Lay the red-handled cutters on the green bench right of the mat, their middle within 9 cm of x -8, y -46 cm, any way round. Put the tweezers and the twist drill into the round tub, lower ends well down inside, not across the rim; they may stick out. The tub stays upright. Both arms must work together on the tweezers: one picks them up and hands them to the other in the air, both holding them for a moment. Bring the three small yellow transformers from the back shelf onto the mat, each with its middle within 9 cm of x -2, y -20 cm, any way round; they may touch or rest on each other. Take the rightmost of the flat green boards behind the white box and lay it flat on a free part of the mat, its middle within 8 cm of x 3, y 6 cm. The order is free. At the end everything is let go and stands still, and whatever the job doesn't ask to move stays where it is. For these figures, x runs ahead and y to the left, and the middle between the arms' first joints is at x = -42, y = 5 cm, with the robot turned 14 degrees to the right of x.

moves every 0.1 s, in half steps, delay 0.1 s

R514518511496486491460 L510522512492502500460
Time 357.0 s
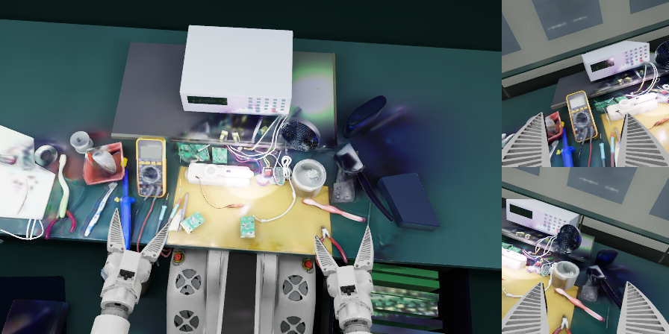C566 R565777327502537593595471509119e537740166 L439774335506534594595528484119e378715197

R526536522493472484460 L519546525483506503460
R528540530494468482460 L525546536481508504460
R528538534494468482460 L525542538481506504460
R526536534494466480460 L522538539483506505460
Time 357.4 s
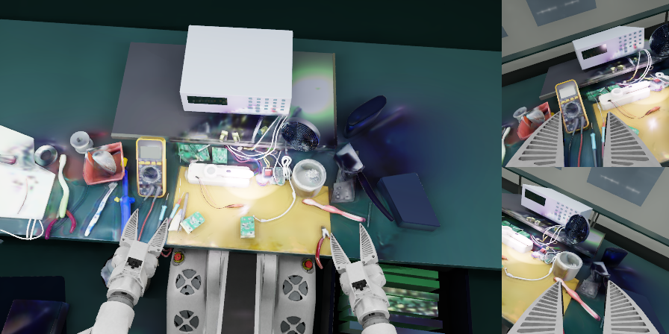C566 R571785330490542590589462527056e549751172 L443784339509546588594526477055e376722206

R526534534494466480483 L522536539483506505485
R524534532494466480500 L518536539483506505500
R526534530492464480500 L516530542483506503500
R527534528492464480500 L512530539483504503500
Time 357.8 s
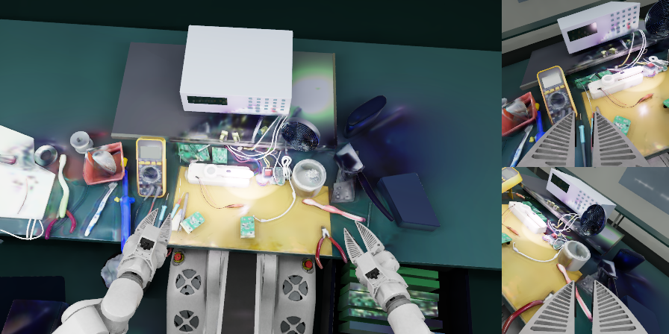C566 R576793335476550583574454549026e569760183 L448794343512560579592522469026e374732223

R527532528494466478500 L510528539483504503500
R527530526494466478500 L510524539481504502500
R528528524494466480500 L508522539481502502500
R528526524494466480500 L505516542484500501500
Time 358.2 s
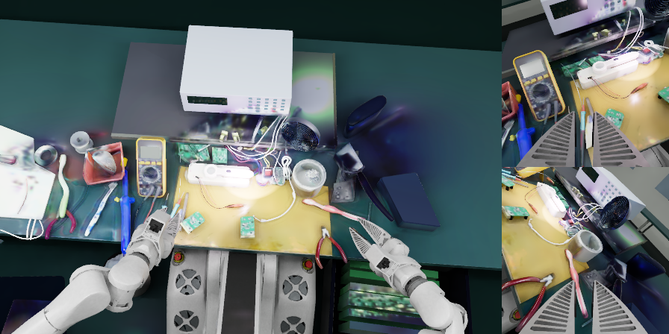C566 R581801339465558573553448567026e587761195 L452803347514572568591517463026e375735240

R526524524494466478500 L506516540484500501500e500472590
R522524521492466478500 L505514536484500501500e500460588
R522524521492466478500 L496508540484498501500
R525520519494466478500e573456572 L498508536484498501500
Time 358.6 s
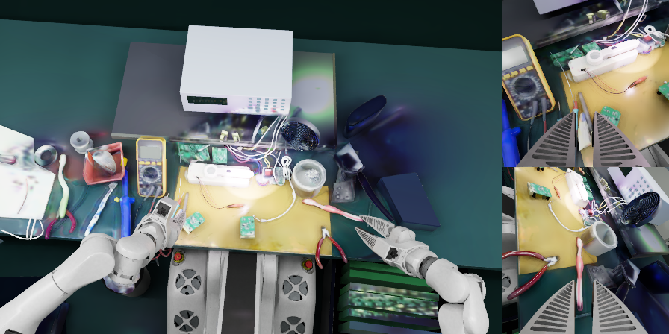C566 R586807342458568560528447580026e601758208 L455810351515582556591510460026e376732257

R525518519494466478500e571446572 L506508532482498498500e513478572
R525518517494466478500 L508506528482498496500e512470570
R525514517494466478500 L499498535484494499500
R523508517494466478500 L501500527482494498500
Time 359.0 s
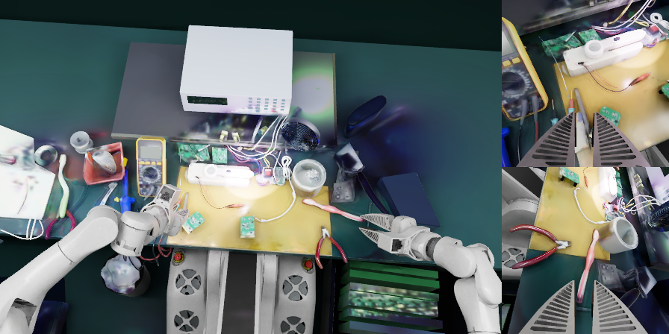C566 R589812344455576548505449586026e611751220 L457815353516588544591504460026e378729269

R525504519496466479500e541442578 L502498527482494498500
R524500521497466477500e533446576 L501496527484494499500e515444564
R528494522497468475500 L498488530484492499500
R525488526499468477500 L498482530486488499500
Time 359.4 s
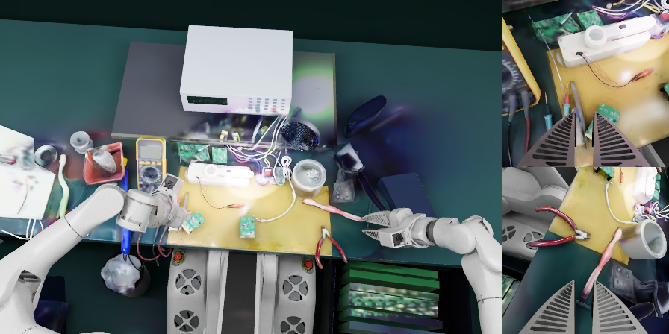C566 R591818344456584531477456587026e618743235 L458819353515594530592497462026e381723282

R521488525501468478500 L501488523484490501500e523446556
R517486526501468478500 L501482525485488501500
R510490522498468479500 L502478529488486499500
R508488522498468479500e494484566 L503480525487486501500
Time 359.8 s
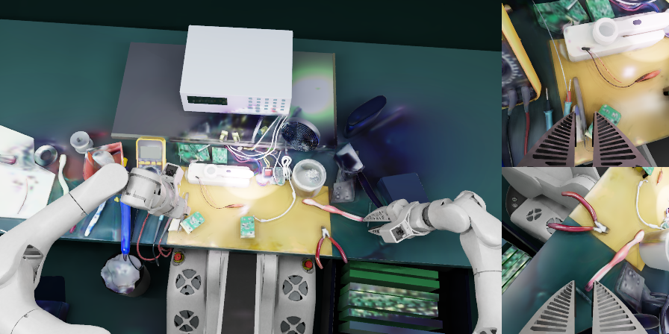C566 R595820345465592519451465580026e617742248 L457820354513598516595493470026e386713292

R506488522498468479500e496478558 L500484518487486503500
R515480524501468478500 L503478525491486506500
R508482520501468478500 L503480523490484508500e547430547
R503488515499468477500 L505480526494484511500
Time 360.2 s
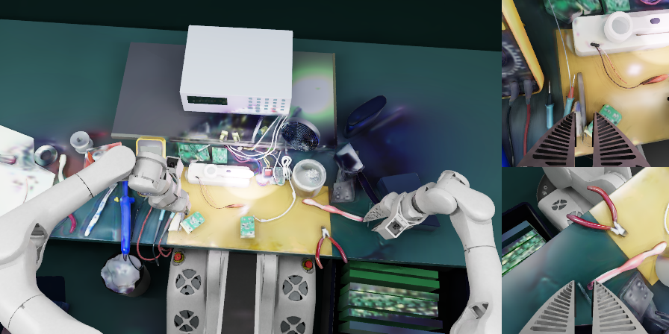C566 R596821345477597506427479565026e616739261 L456820354508600504598493482026e393703302

R507484516499468477500 L509476533498484512500
R510478520501470476500 L509492524498488510500
R508476522501470476500 L508502522501494506500
R506486520501470478500 L504512509
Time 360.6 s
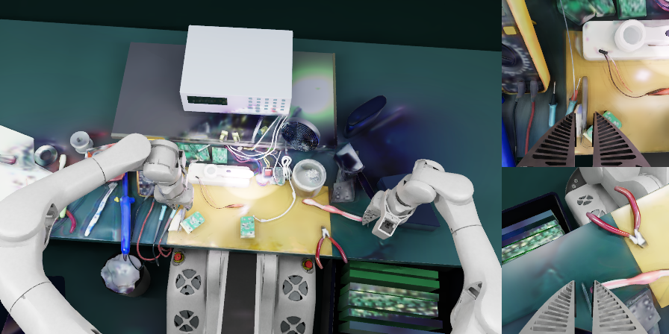C566 R597822344493600499412494548026e615734269 L457819357501600501600500491026e403693309

R505490526503470478500 L502516500e524480513
R499504516501482486500 L500516498e524474511
R495506513501494496500 L505496515
R501512504e505482505 L506498511
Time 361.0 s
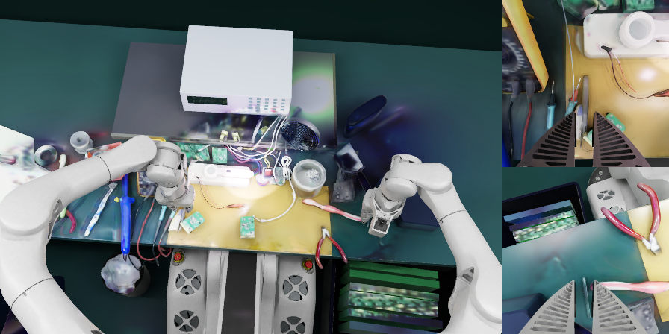C566 R597822347505600499406505534026e614730274 L457823356500600500600500492026e407691311

R502512500500498498500e508476502 L501504504e519480508
R506492518 L500504502e523474509
R503496513 L506494511
R504508503 L507498508
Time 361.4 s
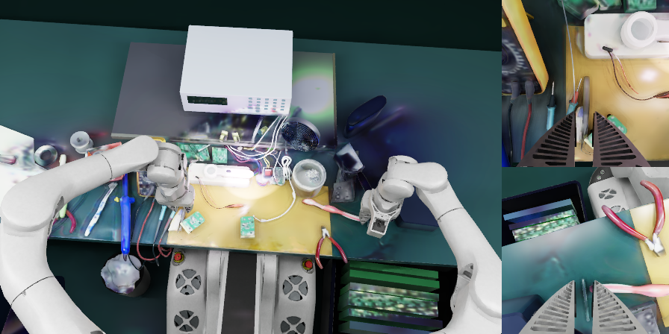C566 R597824347505600499406506533026e615728275 L456824357499600500600501491026e409688312

R502510500 L504506501
R500510498e505482503 L502508502e523484509
R503508496e506482501 L500506500e521484506
R506486520 L508492512
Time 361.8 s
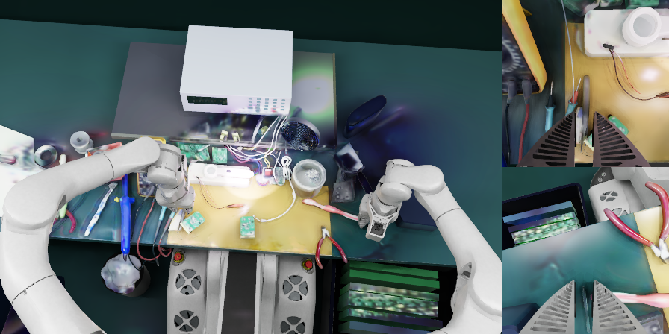C566 R597828345505600497406506532026e615727275 L456825356499600500600501492026e411687313

R502492511 L507494506
R503496505 L504498501
R503498505 L504498501
R501498504 L504498501
R502498502
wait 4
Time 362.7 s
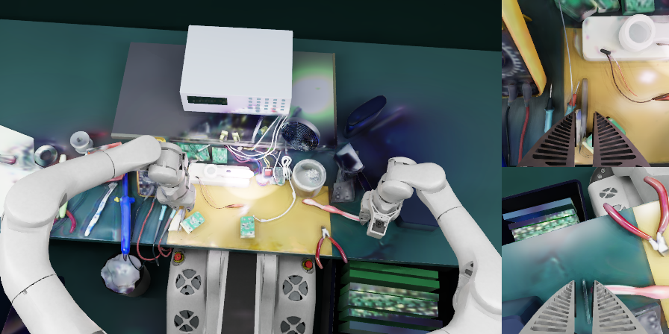C566 R597826347506600499406506533026e615726275 L457824357500600501600500492026e412685313

R500500500500500500485 L500502500498504500490
R500502498500500500485 L498504498498508500490
R501504496500500500493 L495508495500512502495
R501506494 L495508497500512502500
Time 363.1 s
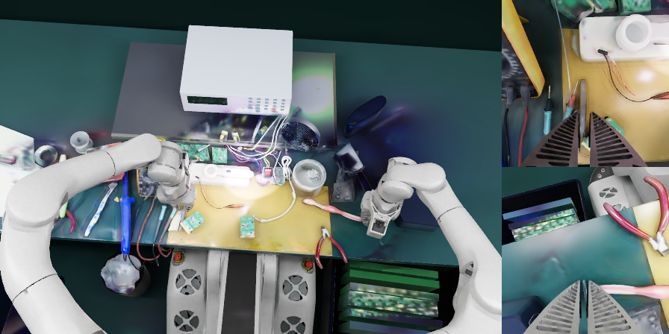C566 R598826347506600499406506533010e615726275 L457824358500600500599500489015e413685314

R501508494e507486497 L497510495498508500500e515492505
R501510494e507484497 L496512497e515492505
R503498507 L497506505
R501502504 L496506507
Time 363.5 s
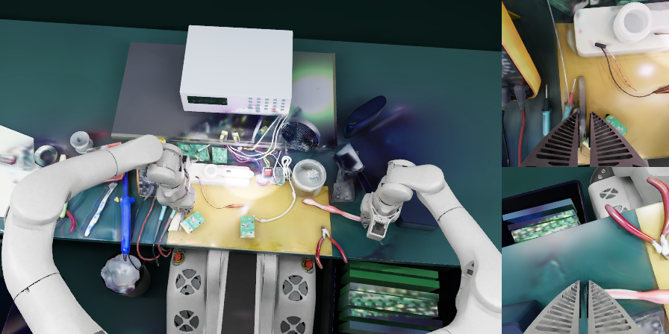C566 R598828346506600499406506533010e616724275 L457826356501600499599499485015e415685314

R501508496 L493510503
R501510496 L494512499
R501512494 L494514499
R499512494e502490500 L494514501
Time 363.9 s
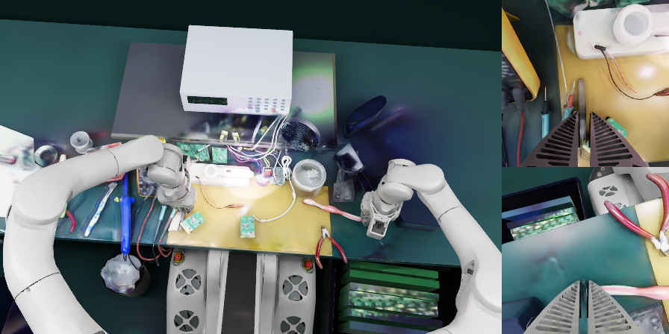C566 R598828347506600500406505533010e616724275 L458827357501600499599499485015e415685315

R500514492e502490500 L494510501
R500500508 L494508499
L494508499
R500504498 L494508499
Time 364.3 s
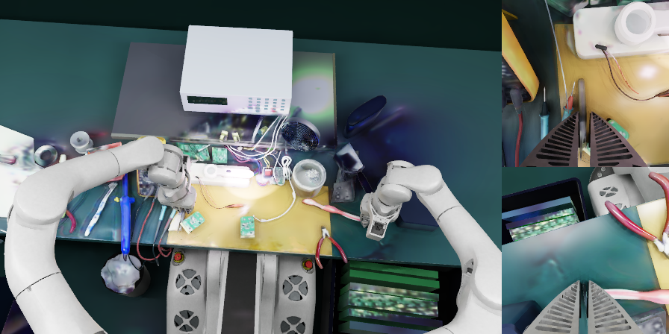C566 R598829346505600499406505533010e616723275 L457828357501600499599499485015e415686315

R501504496 L494508499
R501504496 L494508501
L494506501e510496502
Re504488501 L494506499e510496502
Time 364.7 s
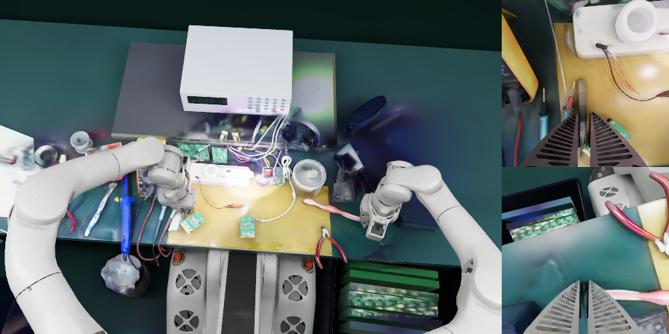C566 R598830346506600499406506533010e616723275 L457829357501600499599499485015e416686315

Re504486501 L500502502
R500500500500500500500 L500500500
R500500500500500500500 L500500500
hold
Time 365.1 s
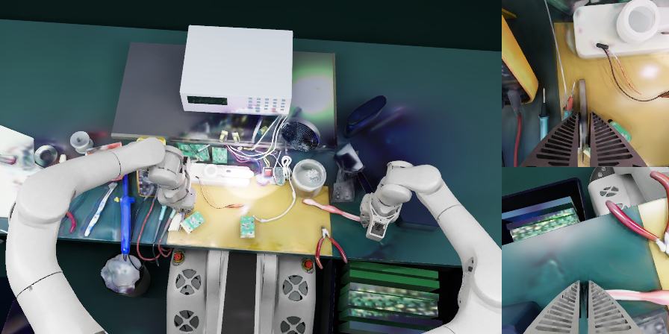C566 R598830346506600499406506533010e616722276 L457830357500600500599499484015e417686315

hold
L498502498
L498504498
hold
hold
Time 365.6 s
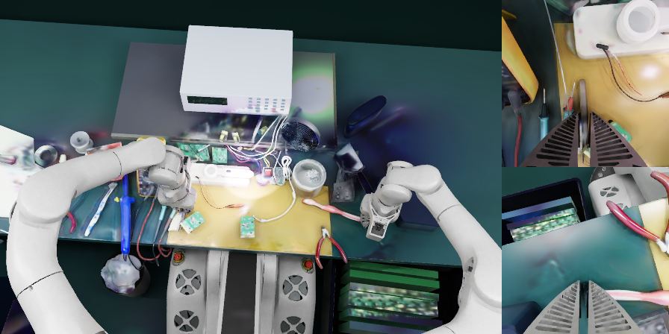C566 R598830346506600499406506533010e616721276 L457830357500600500599500484015e417686315

hold
hold
hold
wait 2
R498504500 L500500500500500500485
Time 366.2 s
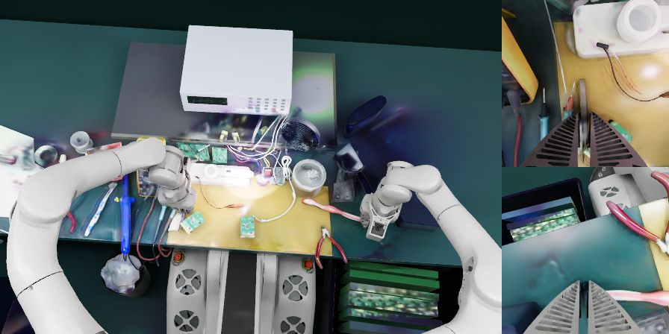C566 R598830346506600499406506533010e616721276 L457830357500600499599500484015e417686315

R496506497 L500500502500500500485
R498506498 L500500502500500500491
R501506496 L500500500500500500491
R503508495 L500500498500500500491
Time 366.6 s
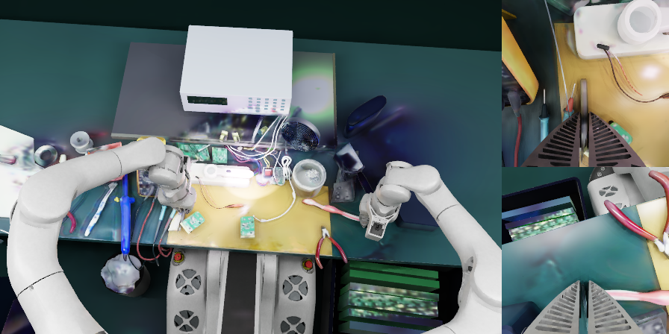C566 R597830347506600499406505533010e616721276 L457830357500600500599500484010e417686315

R503508495
R503508495
R503508496
R503508496
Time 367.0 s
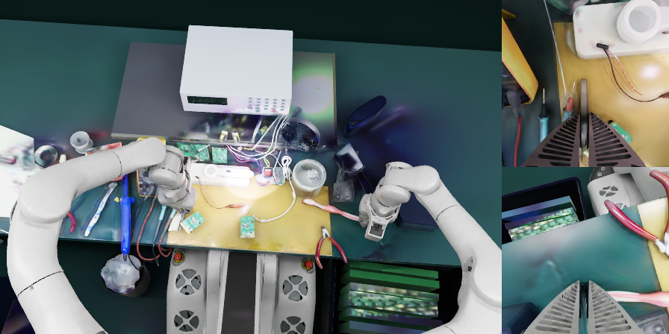C566 R597831346506600499406506533010e616721276 L457830357500600500599500484010e417686315

R503508496e502492502
R503508495e502490502
R500500500
R500500500500500500500
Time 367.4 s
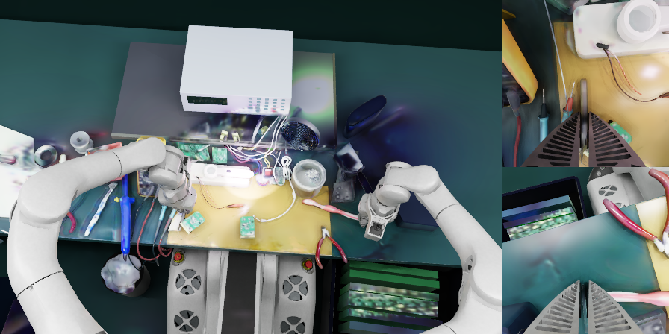C566 R597831347505600500406505533010e616721276 L457830357500600500599500484010e417686315

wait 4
R502500500
R502502498
R504502499
R504504499
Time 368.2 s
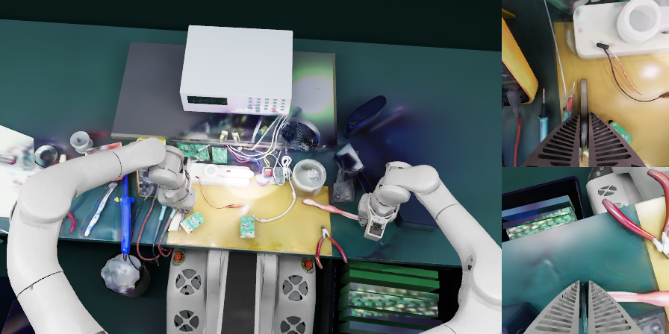C566 R597831347505600500406505532010e616721276 L457830357500600500599500484010e417686315

R502504498
hold
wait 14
R502502498500500500490 L500500500500510500491
R502502498500500500490 L500498500500518500491
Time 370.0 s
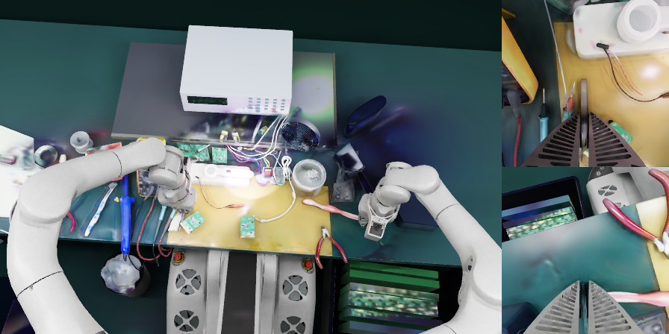C566 R597831347505600500406505532007e616721276 L457830357500600500599500483010e417686315

L502498500500526500491
L502498500500530500491
L502496500500532500491
L502494500500532500491
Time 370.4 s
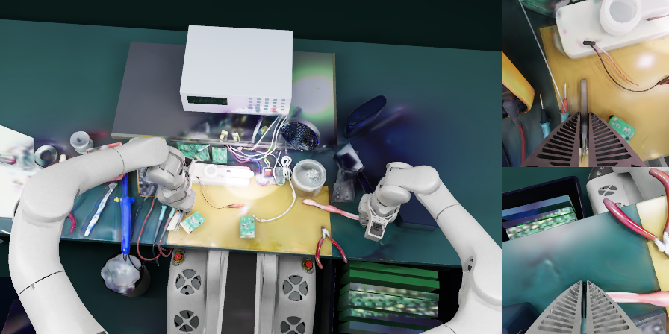C566 R597831347505600500406504532004e616721276 L457830357500600500594500466010e418685316

L504494501500518500491
L504496501e496506499
L502498502e496508499
L494504499
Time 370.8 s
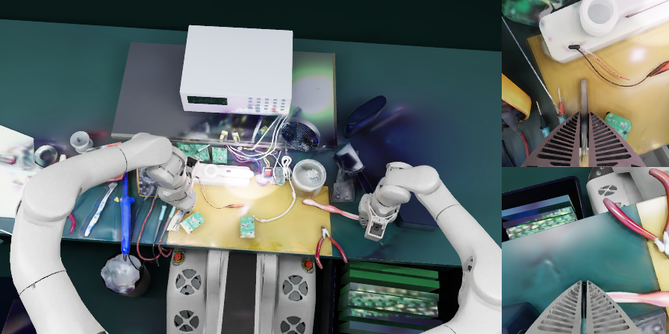C566 R597831347505600500406504532004e616721276 L458829357500600500590499456010e419685316

L494504501
L496502501
hold
hold
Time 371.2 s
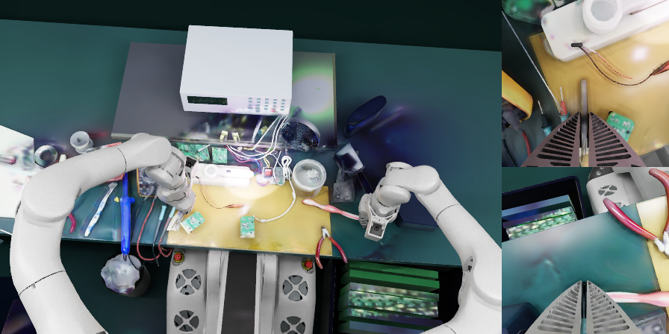C566 R597831347505600500406504532004e616721276 L457829357500600500590500456010e419685316

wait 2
R485470495497506504496 L502474500
R470436490496514509497 L502448500
R455434491497522516497 L510434502501500496491
R451452488494528517497 L515434505504500493491
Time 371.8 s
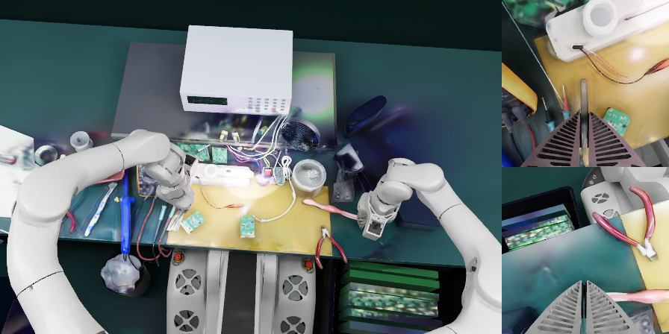C566 R592825344500600497408501539004e617719275 L457823357500600500590500456010e417682315

R450464485492530519496 L527450510509498488491
R451466490494530521497 L536464512510498484491
R457470499494530521496 L538474512512498482491e448506477
R463470509492530519496 L540478515512498482491e448512477
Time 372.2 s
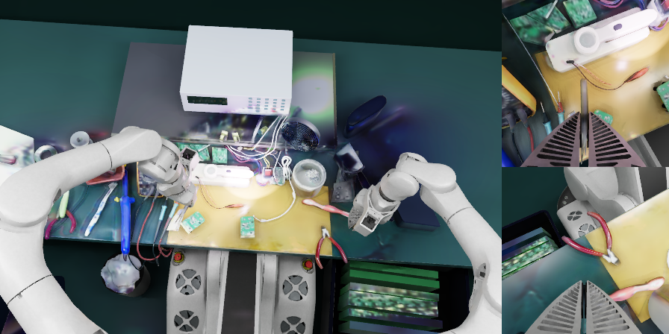C566 R581818342484598493418491557004e619717272 L463814359509599505590494456010e411678311

R470472524492530519497e497484514 L535488507510498482491
R472474535492530521497e494484519 L535488507510498482491
R473466550496530520496 L539486508510498480491
R472472545494530519497 L541484511512498480491
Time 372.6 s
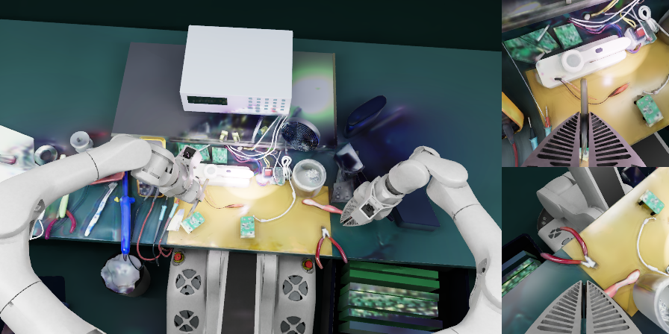C566 R575813346468594492434484573004e619716274 L471811362521597513589486456010e402680307

R471478539492530521497 L539484508512496482491
R474480535492530521497 L541482509510496482491
R474480535492530521497 L541482511510498480491
R472482535492530521497 L541484511510498480491e468526479
